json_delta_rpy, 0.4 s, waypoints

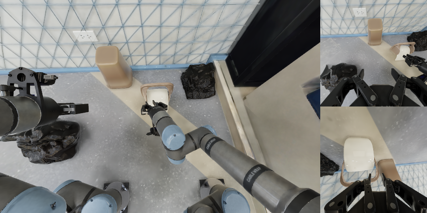R 469 73 207, 73 31 -61, -25 95 18, 38. L 363 330 411, 47 -1 -88, -1 -100 1, 88. Camera 179 39 823, 40 -3 -92, -3 -100 2

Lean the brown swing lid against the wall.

{"right": {"position": {"x": 40.1, "y": 23.8, "z": -45.5}, "rotation": {"roll": -0.8, "pitch": -0.2, "yaw": 0.3}, "grip": 0.33}, "left": {"rotation": {"roll": 0.1, "pitch": 0.0, "yaw": 0.0}}}
